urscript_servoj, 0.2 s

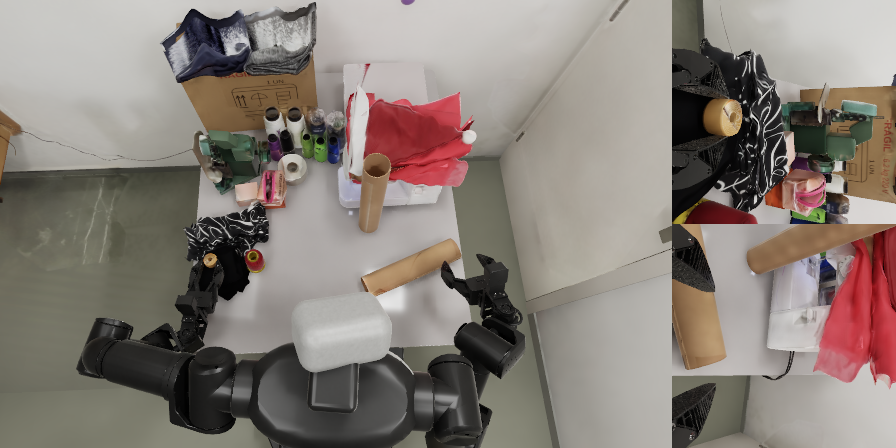R joints 19 -7 -28 -154 18 70 60, 376 -338 184, 79 22 -58, 27 -96 1, 92. L joints 141 104 56 -94 52 -70 50, 341 417 56, 97 2 -25, 2 -100 0, 40. Camera 42 -3 1337, 33 2 -94, 7 -100 0
servoj([0.3302, -0.1250, -0.4941, -2.6794, 0.3142, 1.2254, 1.0537]) # right
rq_move(0) # right
servoj([2.4673, 1.8220, 0.9794, -1.6397, 0.9111, -1.2222, 0.8652]) # left
rq_move(146) # left

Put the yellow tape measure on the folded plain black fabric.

servoj([2.4773, 1.8375, 0.9787, -1.6195, 0.9156, -1.2330, 0.8675]) # left
rq_move(255) # left
